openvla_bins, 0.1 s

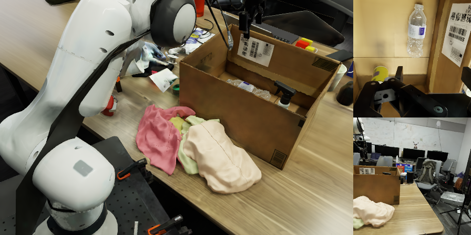R 272 -310 1019, 20 65 74, 58 -68 44, 88. Camera 845, 0 -70 -71

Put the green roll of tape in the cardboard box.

119 127 129 127 127 129 255
